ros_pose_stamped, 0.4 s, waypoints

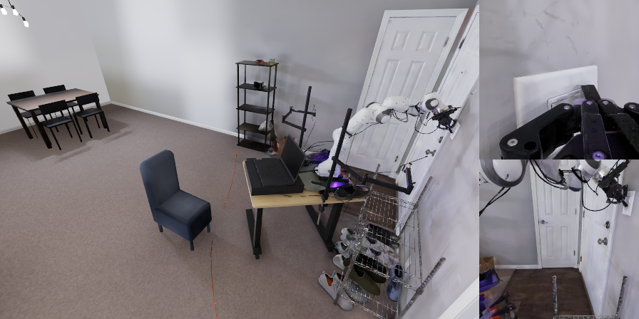R 805 -163 484, 41 -55 -73, -57 48 -67, 0. Camera -1028 -1585 1211, 9 85 -52, 99 -11 0
pose: {position: {x: 0.8051, y: -0.1627, z: 0.4845}, orientation: {x: -0.367, y: 0.855, z: -0.357, w: 0.086}}
gripper: {position: 0.0000}

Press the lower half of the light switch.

pose: {position: {x: 0.8188, y: -0.1676, z: 0.4814}, orientation: {x: -0.378, y: 0.849, z: -0.357, w: 0.088}}
